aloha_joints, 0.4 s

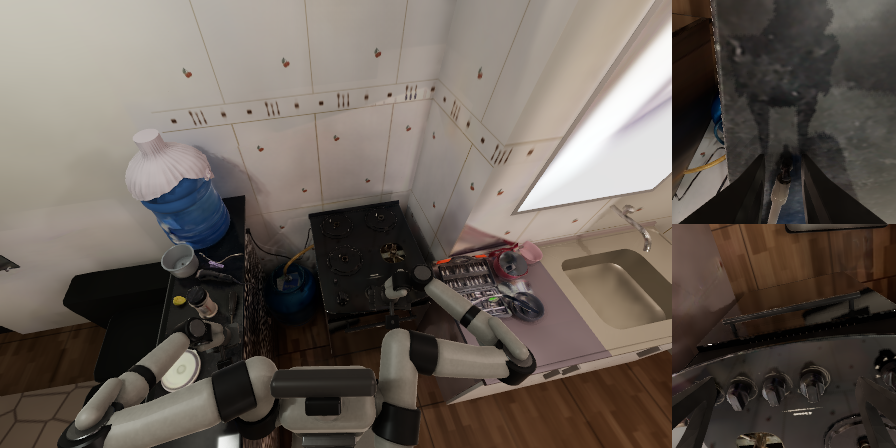R joints -16 82 -14 -141 -21 -47 -87, 312 -204 174, 1 -5 -100, 6 100 -5, 89. L joints -74 107 -94 -127 -66 -38 -31, 216 344 155, 16 5 -99, -30 96 0, 22. Camera -104 -34 1159, 63 1 -77, -2 -100 -3
[-1.297, 1.875, -1.645, -2.218, -1.149, -0.658, -0.546, 0.25, -0.286, 1.433, -0.247, -2.465, -0.360, -0.820, -1.519, 0.99]

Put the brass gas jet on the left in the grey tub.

[-1.293, 1.871, -1.651, -2.215, -1.155, -0.636, -0.546, 0.27, -0.286, 1.426, -0.251, -2.472, -0.361, -0.810, -1.526, 0.99]
